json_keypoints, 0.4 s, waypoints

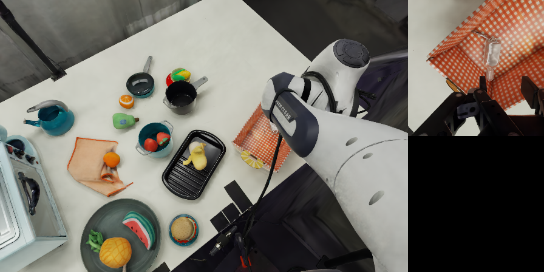R 364 -519 173, 12 -12 -99, 52 85 -4, 46. Camera 297 -62 858, 27 -28 -92, -71 -71 1
{"arm": {"points": [350.0, -504.6, 291.1, 347.2, -547.5, 174.3, 381.6, -490.9, 171.5]}}

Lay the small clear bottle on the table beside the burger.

{"arm": {"points": [367.3, -521.6, 146.4, 365.0, -565.0, 29.7, 398.8, -507.9, 26.7]}}
